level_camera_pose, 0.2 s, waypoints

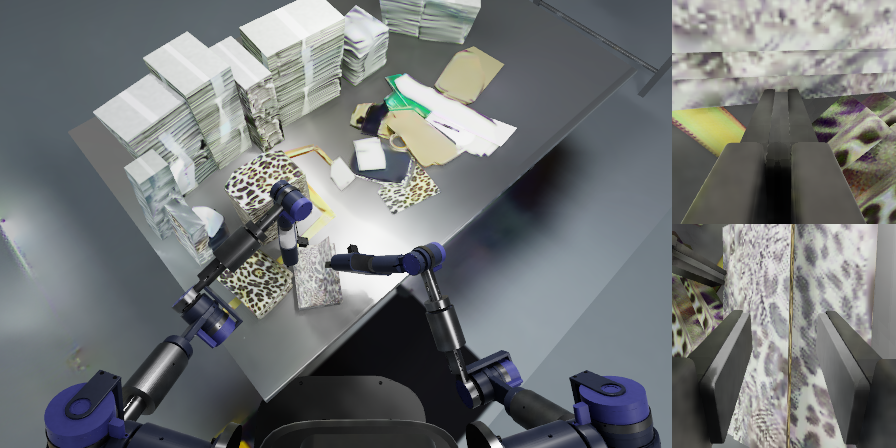R 14 1224 491, -62 74 27, 78 61 13, 28. L -115 1268 525, 3 98 -21, 15 -21 -97, 0. Camera 1310, 2 89 46, 100 -2 0
R503806373438574527578561513028 L471817381503598479515479403000

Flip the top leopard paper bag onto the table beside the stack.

R504806373453583530588545514000
